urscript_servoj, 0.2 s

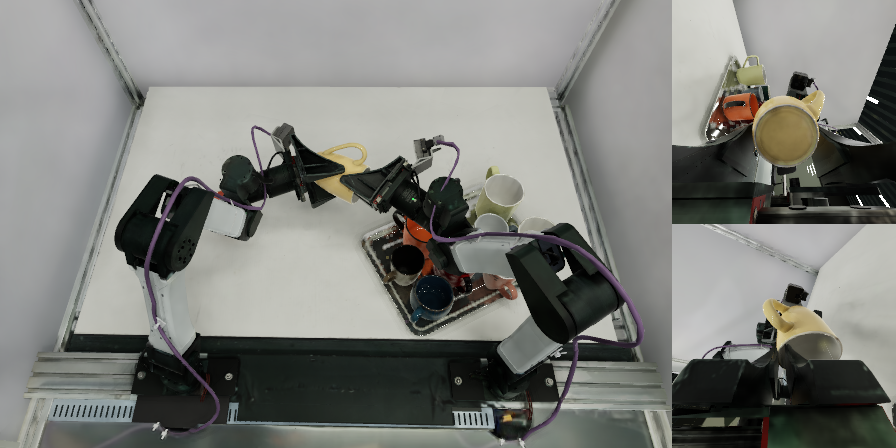R joints 30 91 34 61 -21 73, 327 -9 212, 63 77 8, 30 -15 -94, 11. L joints -20 113 47 77 51 -96, 351 14 183, 32 -94 7, -8 5 100, 80. Camera -182 -6 940, 49 3 -87, 2 -100 -2
servoj([0.5251, 1.5932, 0.5966, 1.0729, -0.3600, 1.2718]) # right
rq_move(223) # right
servoj([-0.3439, 1.9677, 0.8149, 1.3511, 0.8845, -1.6703]) # left
rq_move(32) # left

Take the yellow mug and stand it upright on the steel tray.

servoj([0.5260, 1.5869, 0.6140, 1.0783, -0.3586, 1.2670]) # right
rq_move(255) # right
servoj([-0.3441, 1.9669, 0.8136, 1.3582, 0.8885, -1.6778]) # left
rq_move(149) # left
